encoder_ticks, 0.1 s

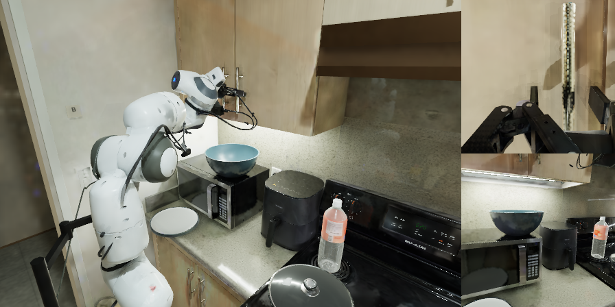R joints -3 -4 23 -90 -55 151 61, 693 213 723, 97 -9 -22, 9 100 2, 57. Camera -232 -530 858, 71 61 -33, 65 -76 0
2011,2007,2307,1021,1419,3769,2747,57

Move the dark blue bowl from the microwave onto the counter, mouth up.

2034,1914,2298,935,1559,3698,2703,56
